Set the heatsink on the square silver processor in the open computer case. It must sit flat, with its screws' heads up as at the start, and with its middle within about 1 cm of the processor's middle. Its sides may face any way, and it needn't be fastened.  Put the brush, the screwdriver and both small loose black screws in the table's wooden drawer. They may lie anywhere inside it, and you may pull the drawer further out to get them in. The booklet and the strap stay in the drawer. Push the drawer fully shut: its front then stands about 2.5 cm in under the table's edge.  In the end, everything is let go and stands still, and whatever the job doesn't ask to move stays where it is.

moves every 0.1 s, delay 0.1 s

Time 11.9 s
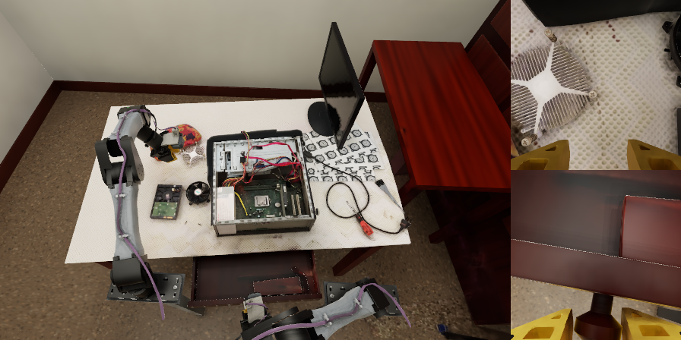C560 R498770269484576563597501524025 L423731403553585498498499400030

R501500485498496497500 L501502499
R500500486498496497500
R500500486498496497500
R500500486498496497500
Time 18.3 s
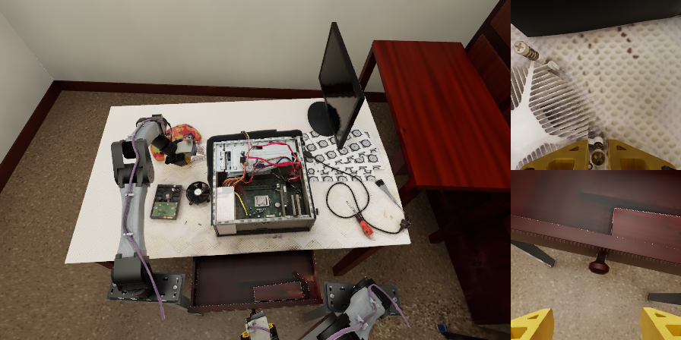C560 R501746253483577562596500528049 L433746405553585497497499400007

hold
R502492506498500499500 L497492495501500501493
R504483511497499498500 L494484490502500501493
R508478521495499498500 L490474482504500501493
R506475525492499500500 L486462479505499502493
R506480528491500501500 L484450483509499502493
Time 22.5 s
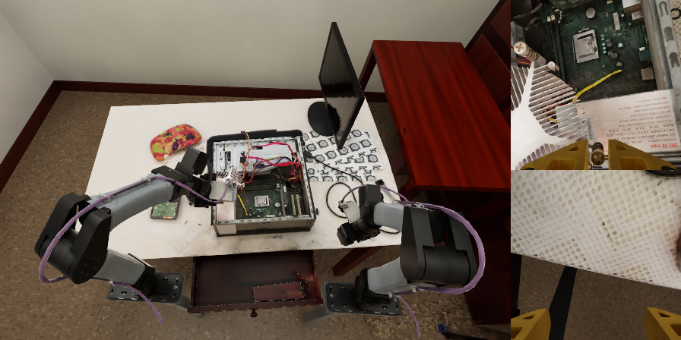C560 R583732322501600508595497532053 L477704344551584520491529405007

R531496533501492504500 L532487513515492495493
R531496531501493503500 L531489515514492494493
R521496525503494503500 L523488518514492494493
R518498523502495503500 L521486520514492494493
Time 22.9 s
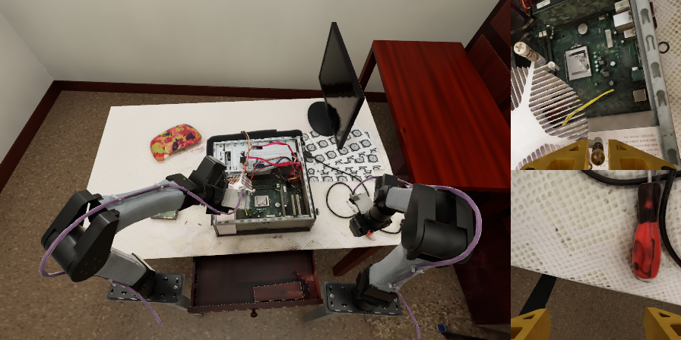C560 R594732328501600503594498535053 L485706340550584521490530405007

R517500521502495503500 L520484522514492494493
R520501523502497502500 L521484521514493494493
R518500522503497502500 L521481521514494493493
R512498519504498501500 L518476524515494492493
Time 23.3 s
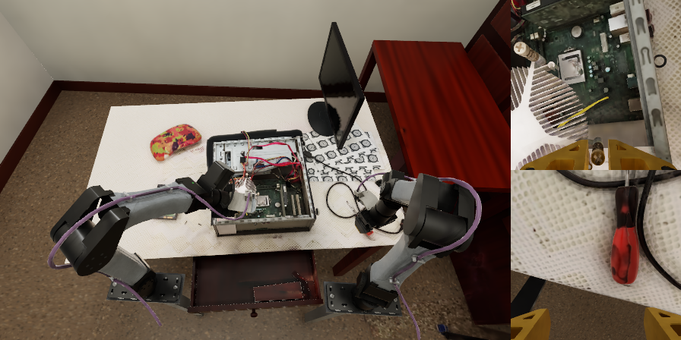C560 R599733331500600499593501538053 L489710339548585521491529405007

R510501517504498501500 L519474526515494491493
R508503516503499501500 L519474526515494492493
R509504517503499501500 L521474526515495492493
R509504518504499501500 L522472526515495491493
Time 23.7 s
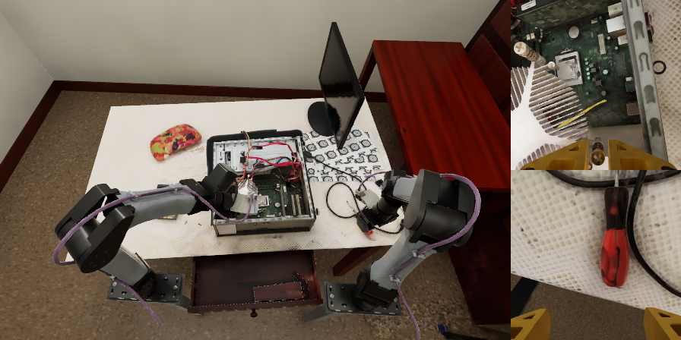C560 R601735332500600497592501540053 L490711338547586521491528404007

R510504517504500501500 L523470528516495490493
R510504518504500501500 L523469528516494490493
R509502518505500501500 L522469528516495491493
R507500517506500501500 L520469528516495491493
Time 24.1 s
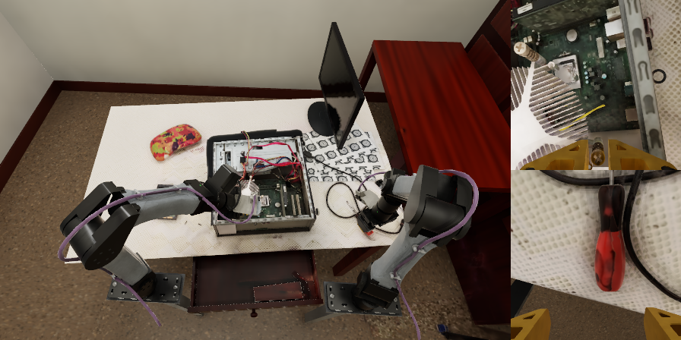C560 R603737332501600494592502540053 L492712338546586521491528404007

R506498516506500501500 L517469528515495491493
R506498516506500502500 L516469527515495491493
R505498516507500502500 L515469526515495491493
R505498516507500502500 L515469526515495491493
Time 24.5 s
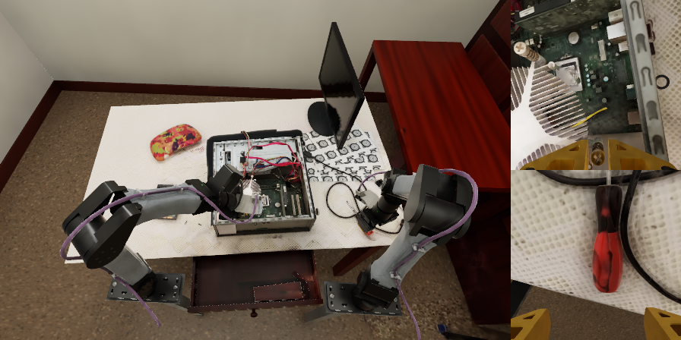C560 R603737333501600494592501540053 L493712339546586522491529405007

R504499514506500502500 L515471524514495491493
R502499513505500501500 L513473520512497491493
R500500511505500501500 L511477515510498492493
R499500507503500501500 L509481510507499494493
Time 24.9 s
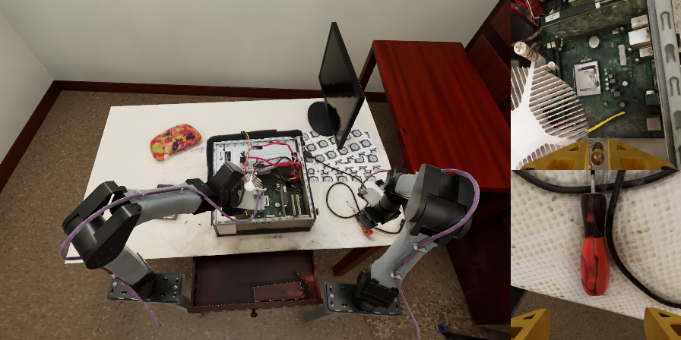C560 R605737335501600497592500540053 L495709343548583529496536407007

R498501504 L506486507505500495493
R499500502 L504493503503500497493
R499500501 L501498501
hold
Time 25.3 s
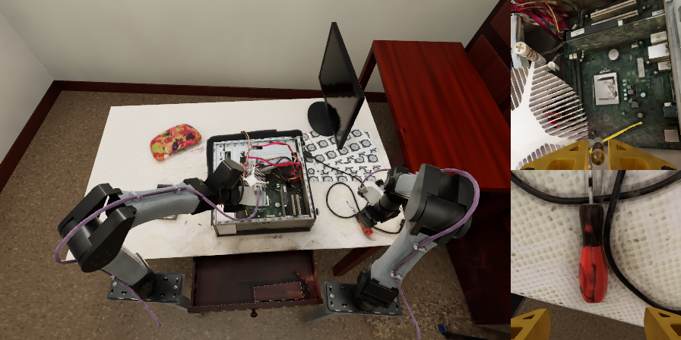C560 R605737336500600499592500540053 L497705345552578535499541409007

L499503498
L498503497
L498503498
L498503498
L498503497
L498503498
L498503498
L498504498
L498504498
L499503498
hold
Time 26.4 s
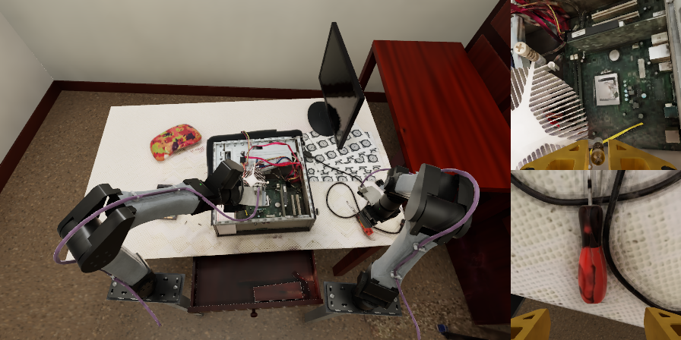C560 R605737336500600499592500540053 L497705345552578535499542409007

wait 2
L503504498496500500493
L506508496492500500493
L512515492485500500493
L518522488478501501493
L522528486473501501493
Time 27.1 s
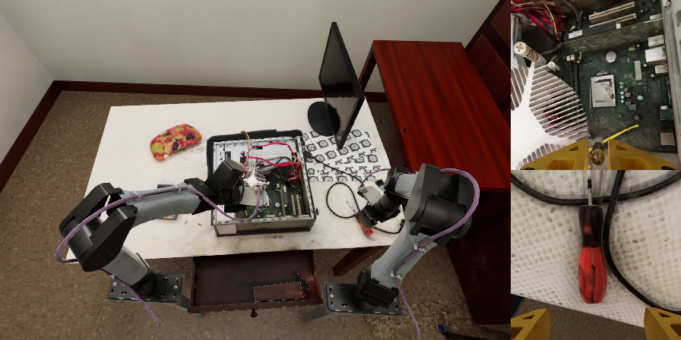C560 R605737336500600499592500540053 L498706345553579532500537407008

L522531482470501501493
L518534483471501501493
L515535485472501502493
L509536493478502502493
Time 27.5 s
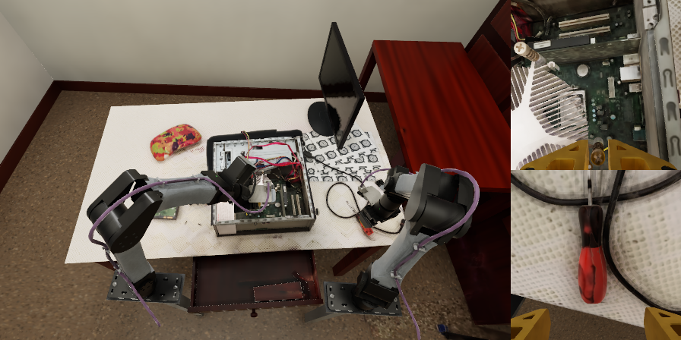C560 R605737336500600499592500540053 L505713343553584514500517401008

L504535500482501502493
L499534506487501501493
L496533512490500501493
L496533513493501500493
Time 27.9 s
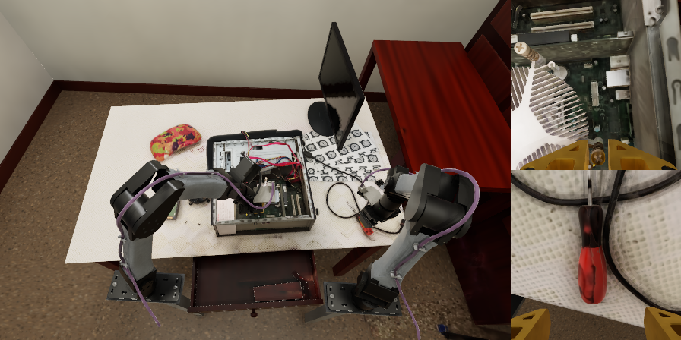C560 R605737336500600499592500540053 L507721343552585504499505400008

L499533513495502499493
L501524509496503499493
L502523505497503499493
L503522503497503498493
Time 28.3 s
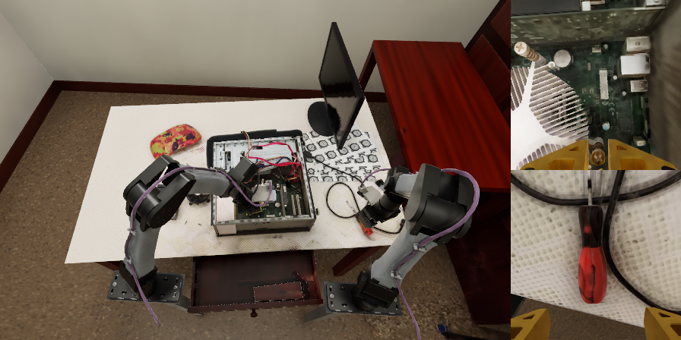C560 R605737336500600499592500540053 L505730347550587502502502400008

L502523502497503498493
L500525500496503499493
L499524498495503500493
L498523498495502500493
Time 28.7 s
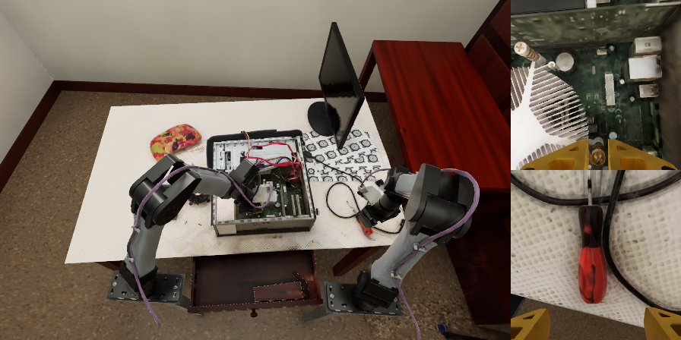C560 R605737336500600499592500540053 L507733348551586503501503400008

L497522497495502500493
L497521497495502500493
L497522496495502500493
L496522495495502501493
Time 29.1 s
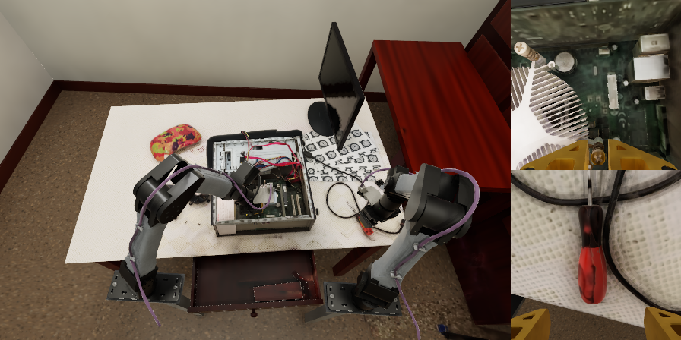C560 R605737336500600499592500540053 L507736349552585504501504400008

L495520495494502501493
L495518494494502501493
L495517494494502501493
L495516494494502501493
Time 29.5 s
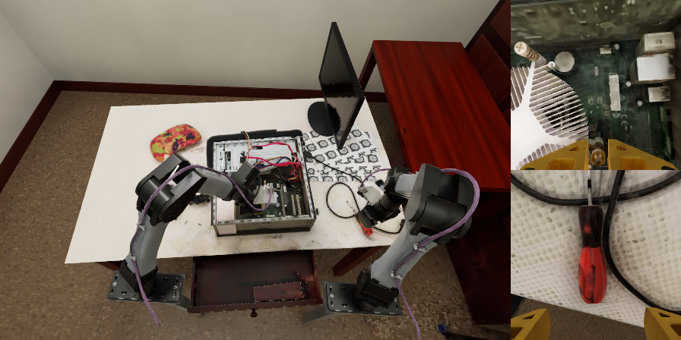C560 R605737336500600499592500540053 L507737349552585504501504400008

L494516494494502501493
L495514495495502501493
L497507497497502501493
hold
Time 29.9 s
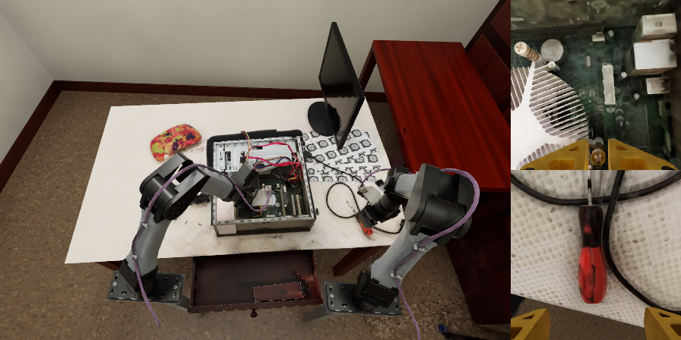C560 R605737336500600499592500540054 L506741348551586500500500400008

L501498499
hold
L498501497
L498501497
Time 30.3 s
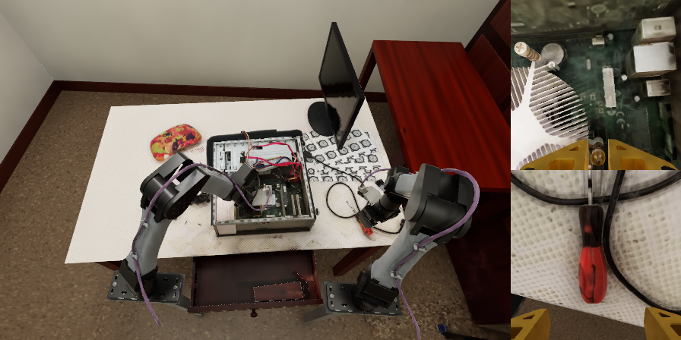C560 R605737336500600499592500540054 L506741348552585499499500400007

hold
hold
hold
hold
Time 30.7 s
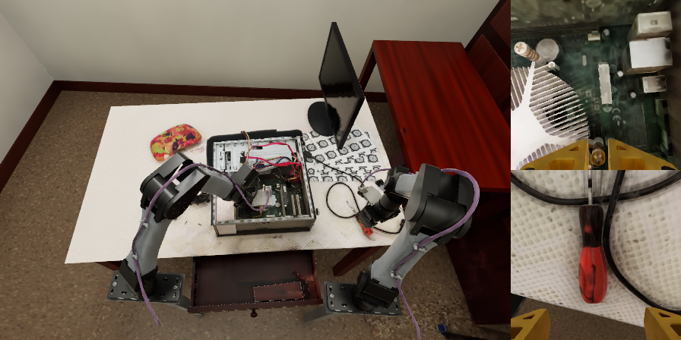C560 R605737336500600499592500540054 L506741347551586498499499400007

hold
R501506490500500500494 L500499501500499500521
R502511480500500500494 L500499500500500500521
R501523479500500500494 L500498500500500500516
R502531483 L500498500
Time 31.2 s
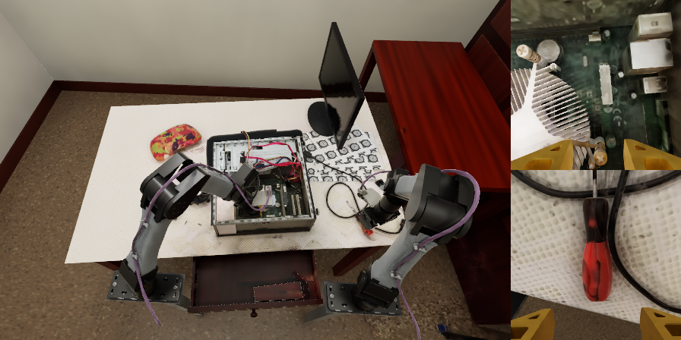C560 R604738333499600497592502539048 L506741347551586498499499400026

R504531496504498499500 L500491500
R504531501504497499500 L499484499
R504526503504497498500 L499475501
R504524504504497498500 L499466504
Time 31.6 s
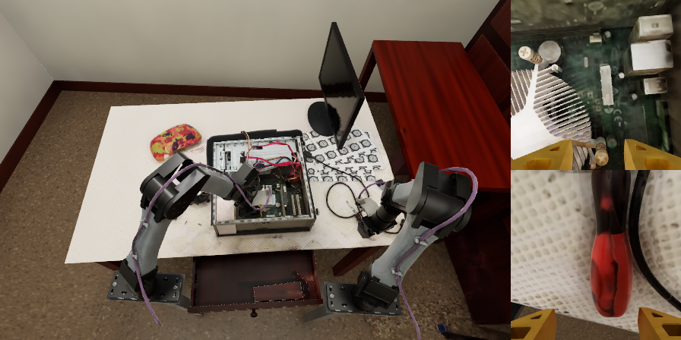C560 R604747329498600496593503537046 L506740347551586498499498400027

R503516502504498498500 L500453508
R502510501504498499500 L499447509
R501505500503498499500 L496457505
R501504499502498499500 L488460501
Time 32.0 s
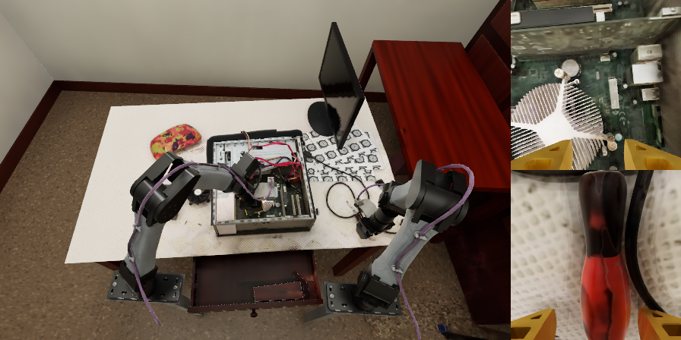C560 R605751331499600498593502537046 L508731350552586499498500400027

R500504497 L482463497497499502500
R500504497 L481465496497499502500
R500504497501498500494 L479467497
R501502498501498500494 L478472495
